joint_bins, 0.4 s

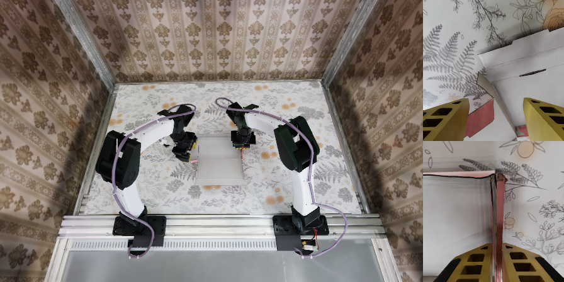R joints 31 120 86 -55 0 30, 335 -105 22, 0 1 -100, -1 -100 -1, 5. L joints -27 103 71 -53 13 -98, 288 118 64, -4 -23 -97, 95 -32 4, 50. Camera -169 0 946, 50 3 -86, 0 -100 -3

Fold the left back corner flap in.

128 128 128 128 128 128 1 127 128 128 128 127 128 138
